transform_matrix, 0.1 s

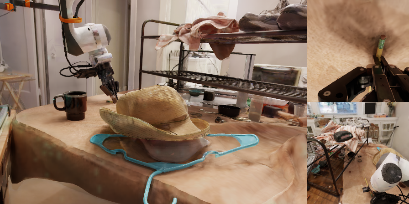R 489 235 18, 29 -31 -91, 72 70 -1, 6. Camera 203 -667 240, 46 86 -23, 89 -46 7
matrix: -0.633 0.717 0.291 0.489 0.648 0.697 -0.308 0.235 -0.424 -0.006 -0.906 0.018; gripper: 0.006

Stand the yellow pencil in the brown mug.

matrix: -0.631 0.718 0.293 0.491 0.649 0.696 -0.307 0.236 -0.424 -0.003 -0.905 0.020; gripper: 0.000
